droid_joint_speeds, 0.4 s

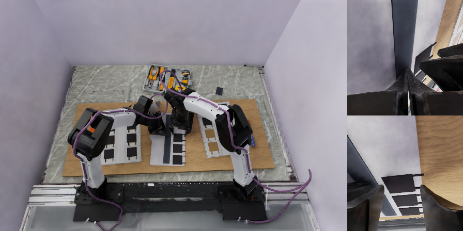R joints 40 121 93 -62 0 51, 277 -44 44, 1 0 -100, -21 -98 -1, 53. L joints -28 109 58 -9 36 -43, 280 17 33, 8 -71 -70, 4 -70 71, 0. Camera -164 10 964, 50 -2 -86, -1 -100 2

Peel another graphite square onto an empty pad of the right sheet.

[0.04, 0.07, 0.01, 0.03, 0.00, -0.26, 0.40, 0.00, 0.00, 0.01, -0.01, 0.00, 0.01, 1.00]
